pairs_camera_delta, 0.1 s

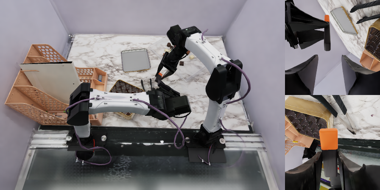R 92 -102 810, -43 50 75, 83 55 11, 28. L 73 -39 733, 15 -46 88, -51 72 46, 47. Camera 839, 0 -48 -88

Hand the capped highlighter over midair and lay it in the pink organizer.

R: position x=-1 y=+0 z=-1 rotation rx=-0.7 ry=-0.2 rz=+0.7 grip=-28 | L: position x=+2 y=-22 z=+21 rotation rx=+2.5 ry=-1.8 rz=+0.8 grip=-1
